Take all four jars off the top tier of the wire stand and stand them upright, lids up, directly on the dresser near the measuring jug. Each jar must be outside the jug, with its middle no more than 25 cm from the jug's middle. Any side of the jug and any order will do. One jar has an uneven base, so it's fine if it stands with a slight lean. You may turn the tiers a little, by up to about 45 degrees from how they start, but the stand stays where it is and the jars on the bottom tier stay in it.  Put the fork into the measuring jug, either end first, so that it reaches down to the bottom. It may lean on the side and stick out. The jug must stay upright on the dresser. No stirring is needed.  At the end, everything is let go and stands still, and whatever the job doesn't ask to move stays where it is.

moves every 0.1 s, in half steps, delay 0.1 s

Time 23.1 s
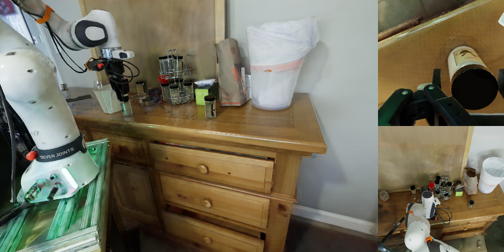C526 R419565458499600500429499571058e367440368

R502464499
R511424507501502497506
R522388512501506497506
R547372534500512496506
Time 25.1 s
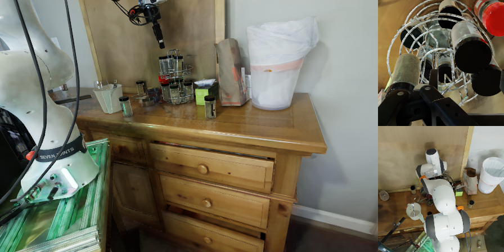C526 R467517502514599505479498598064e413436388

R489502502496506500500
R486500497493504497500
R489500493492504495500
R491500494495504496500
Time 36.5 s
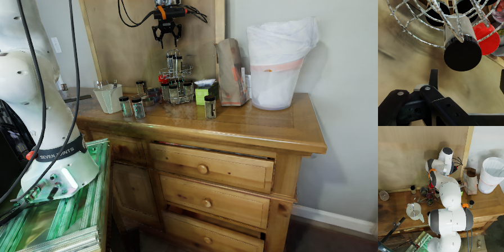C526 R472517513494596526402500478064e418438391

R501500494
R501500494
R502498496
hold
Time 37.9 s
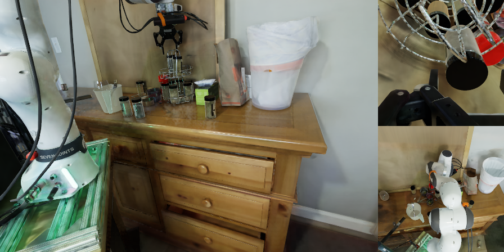C526 R473527512495597524401499484064e420438392

R505534511
R504518510505502497466
R503512508505502497466
R504512507505502497470
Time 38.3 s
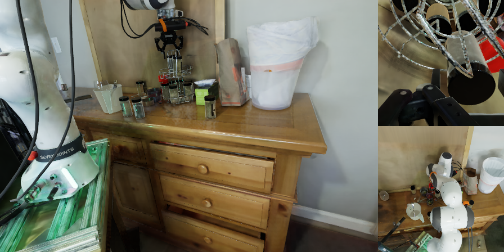C526 R473530512495597524401499484051e422439393

R503512505503502498479
R501512502502502499486
R500512500502500499486
R499490498500500500486
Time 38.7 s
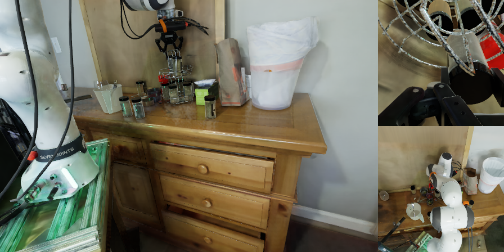C526 R474530513496596526401500485044e421439393

R498468497
R490422499
R484374501
R434382504
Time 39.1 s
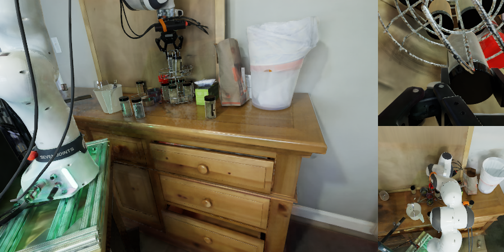C526 R474526513497597526401501485044e419438392

R383410505
R348468475
R337514439
R357544396
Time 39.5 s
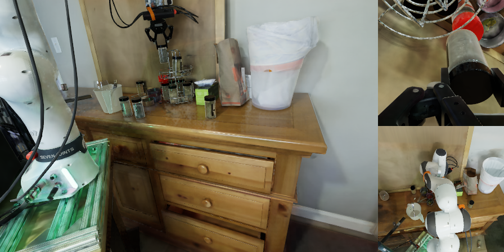C526 R456518514495596526401499484044e409436388

R383554368
R401560352
R411560346503500493490
R421574354505498492490
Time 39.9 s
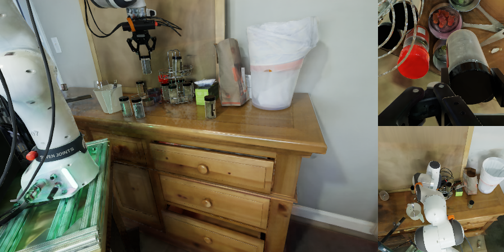C526 R437531494493597523401497486044e390434377

R428588366505498492490
R444614396506498494490
R458632420506496494490
R474632455505496497490
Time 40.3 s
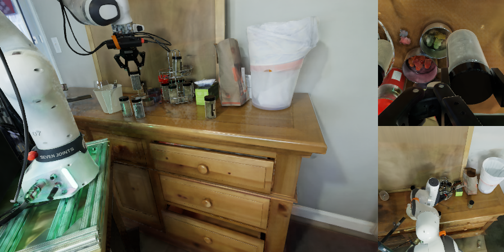C526 R429549478497597524401500487044e381435370

R486624481504494500490
R490592504504494502490
R492566517503494505490
R491536524503494505490
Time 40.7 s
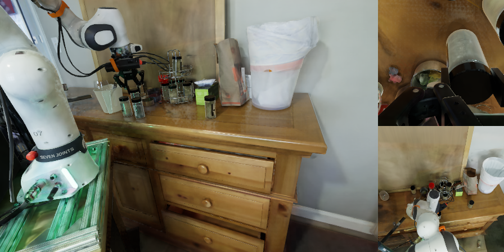C526 R429564474498597524401502487044e384435373

R490514525503494505490
R491498524505494504490
R488498519502494503490
R488498519502494503490
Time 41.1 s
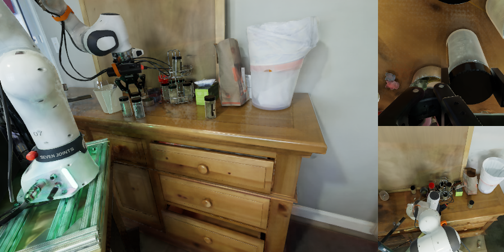C526 R429565474498597525401502487044e387434375

R488498519502494503490
R492498517502496503490
R497498514
R502498511
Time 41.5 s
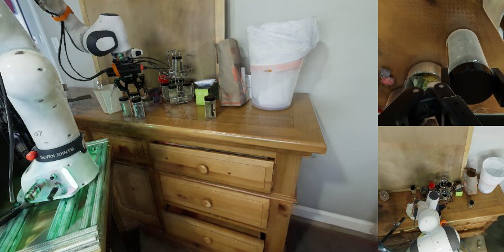C526 R427565476497597526401501485044e387434376

R503498505
hold
hold
hold
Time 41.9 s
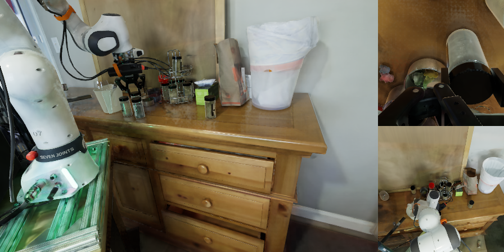C526 R428565477496596526401500485044e388434377

R498498497
R498498497
R498498497
R498498497
R498498497
R498498497
R500498496
R501502497
R501506497
R501506497498500501514
R501508497500500500514
R501508497500500500514
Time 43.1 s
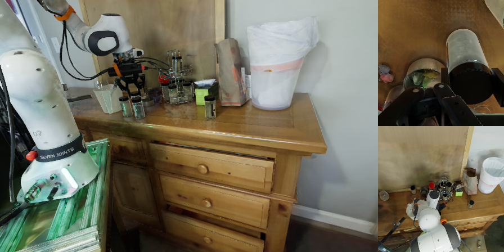C526 R427565477496596526401500485055e388434377

R501508497500500500506
R501486497
R501464497
R516420499498500501505
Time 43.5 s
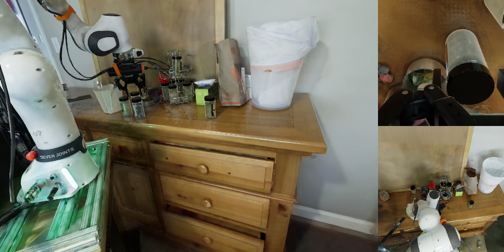C526 R427565477496597526401500484058e386434375

R533378503497500499505
R566352508495500496500
R595344509491500494500
R616352508484502493500
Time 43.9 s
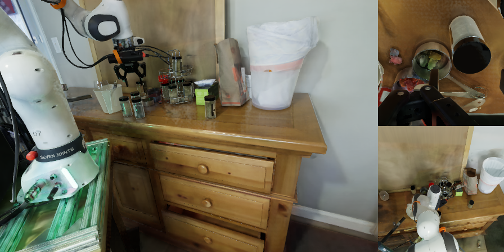C526 R432547478495597524401499483063e381435371

R624360510481504496500
R634376515477506498500
R640388521477506498500
R655412529476506499500
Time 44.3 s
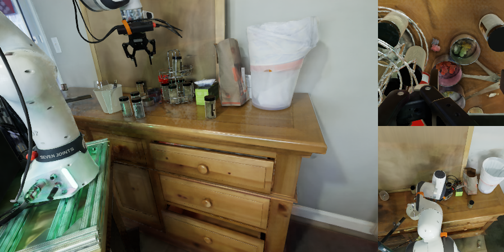C526 R452525478500599514402502482063e385435374

R665430534477506500500
R670458538479506504500
R672476541482506504500
R645496539486506504500
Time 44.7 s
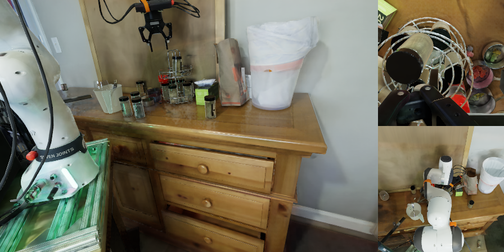C526 R471516480501600505402502482063e398434381

R617506536490506504500
R575508529493506504500
R543506520496506500500
R526502512497506499500
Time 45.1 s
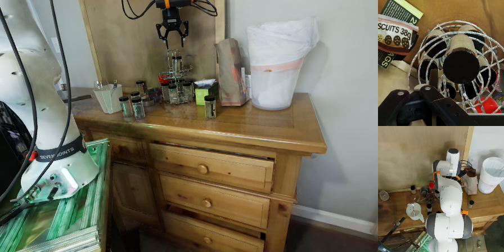C526 R484517483499600502402499483063e412435386

R518500506496504498500
R514500503496504498500
R514502503496504498500
R512504504
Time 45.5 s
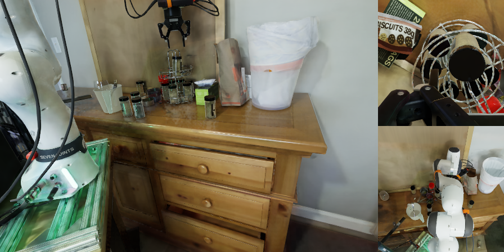C526 R485516484500600501401500484063e414436387

R509506506
R505506504
R502504503
hold
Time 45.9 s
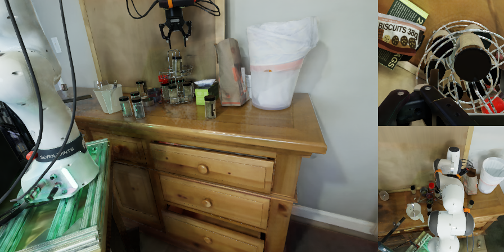C526 R486517485499600500401499485063e416436387

hold
R499496498
R500498496
R500498496
R500498496
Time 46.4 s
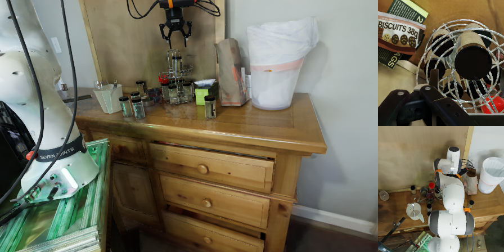C526 R486517485499600500401499485063e416436388

R498498497
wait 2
R492516495
R487532494
R486558492
R488578496
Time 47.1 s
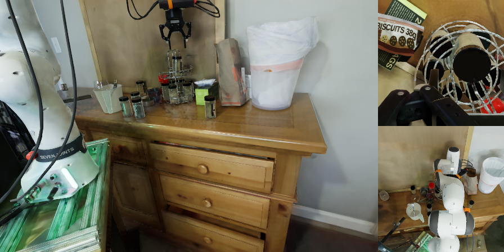C526 R485521484498600499401498484063e416436388

R492578498
R497570499
R501550502
R503532505
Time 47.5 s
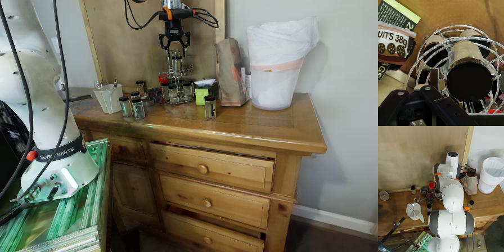C526 R483529483498600499401498484063e416436388

R504520507502502496466
R505514508502502496466
R505514508502502496470
R505514508503500498479
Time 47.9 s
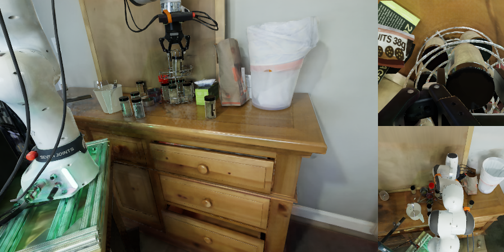C526 R483530483499600498401498485045e416436388

R505514508503500498485
R504514507503500498485
R504494507503500498485
R503472505
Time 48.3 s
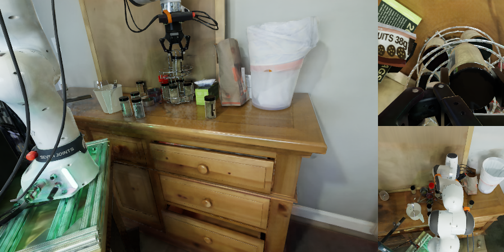C526 R484530483500600499401499484045e416436388

R500428504
R500384504
R474356493
R448348481
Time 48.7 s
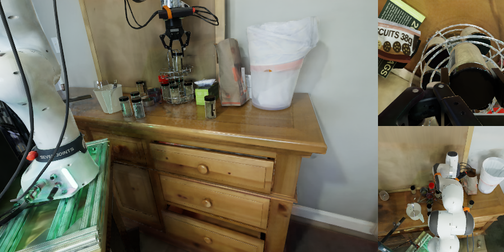C526 R485521484501600500401501485044e413436387

R400406461500500504490
R366466444499498506490
R353534434497496507490
R354578424494496506490
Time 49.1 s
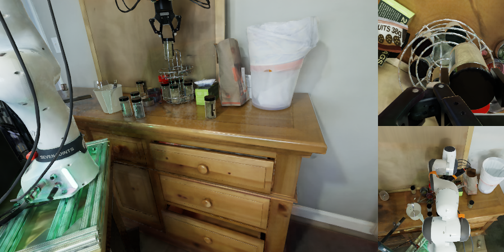C526 R471511481499600500401499486044e403434383

R370608428496496505490
R388624433
R408638444499498503490
R423646452
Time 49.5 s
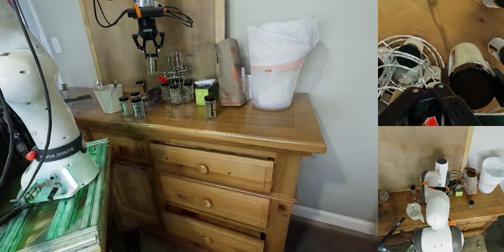C526 R452532472496600497401496486044e391434378

R445652464502498503490
R460656473
R476640484500500504490
R485626495
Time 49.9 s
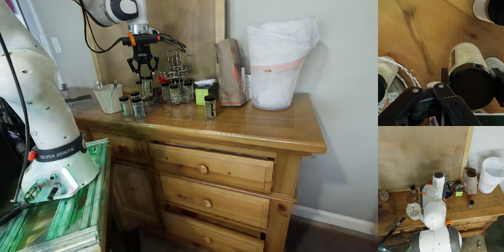C526 R446552468497600497401496484044e392434379

R492592503
R500566507
R504534507
R504514507
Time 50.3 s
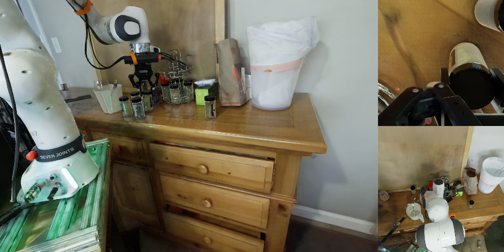C526 R445565467494600497401494485044e398434382

R505500504
R504498502
R504498502
R504498502
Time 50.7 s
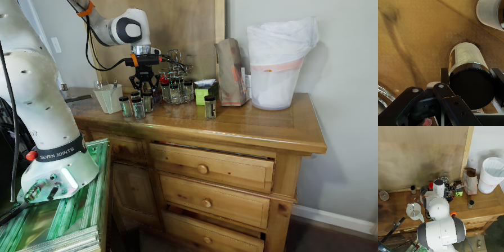C526 R445565468494600497401494485044e399434383

R504498502
R504498502
R504498502
hold
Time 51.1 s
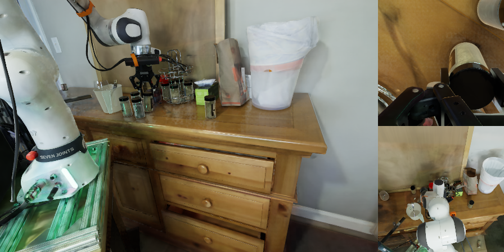C526 R445565468495600497401494485044e399434384

hold
hold
hold
hold
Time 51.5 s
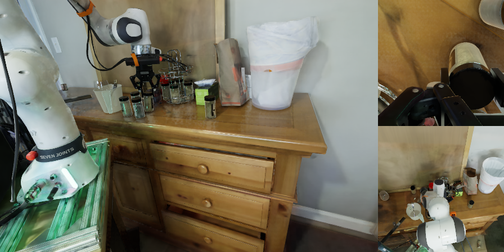C526 R446565468495600497401494485044e400434384

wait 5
R499504498
R499508498
R497508499500500500514
R497508499500500500514
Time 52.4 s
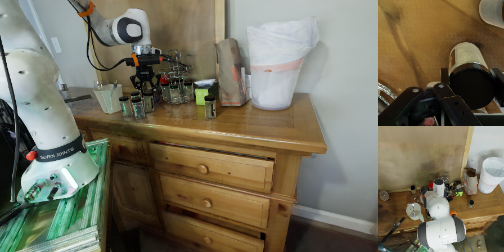C526 R446566468495600497401494485048e400434384

R497508499500500500514
R499506498500500500506
R499484498
R500462500
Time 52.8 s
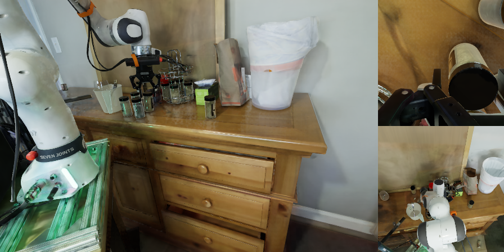C526 R445566468494600496401494485058e399434383

R499416498502500499529
R500374496502500499529
R497344492502498499526
R493332493503496501517
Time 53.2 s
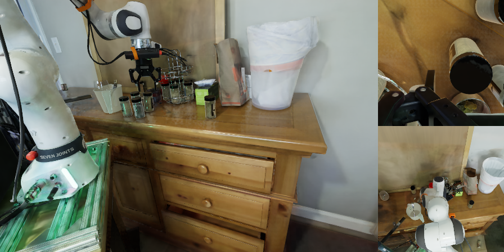C526 R447551469495600495401494487082e393434380

R489358490503496501509
R488388491504496502500
R486436492505494504500
R486468492503494505500
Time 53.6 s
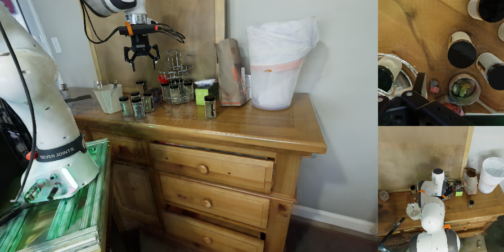C526 R447535469497600496401497487087e386434376

R487490494504494507500
R487496494504494507500
R488496496504494507500
R486496497504494507500
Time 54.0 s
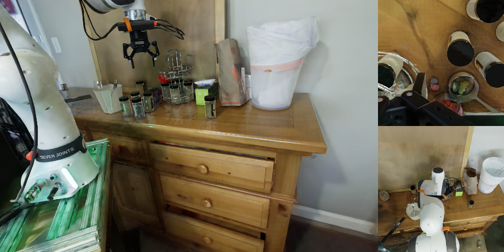C526 R447534469497600496401496487087e385435375

R488496496503496505500
R492498495
R495498496
R497500495
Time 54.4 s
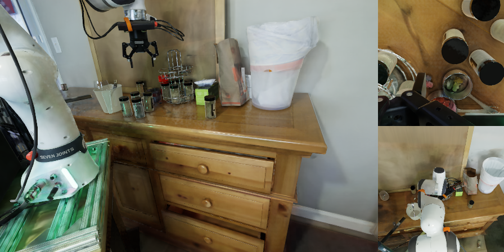C526 R445534468494600497401494485087e384435374

R500500496
hold
hold
hold
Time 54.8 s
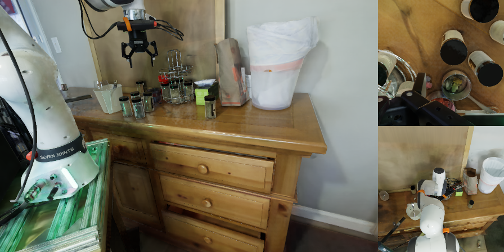C526 R445534468494600497401494485087e384435374

hold
hold
hold
hold
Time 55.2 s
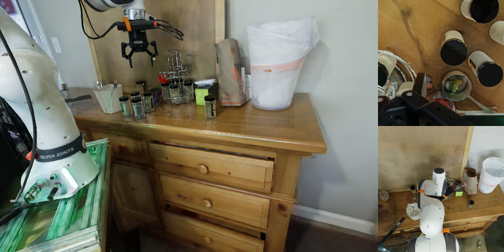C526 R445534468494600497401494485087e383435374

hold
hold
hold
hold
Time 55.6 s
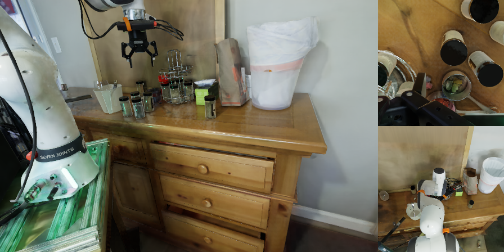C526 R445534468494600497401494485087e383435374

hold
hold
hold
hold
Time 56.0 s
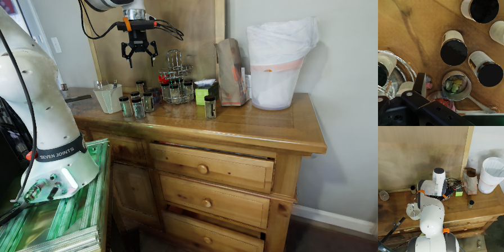C526 R445534468494600497401494485087e383435374

done
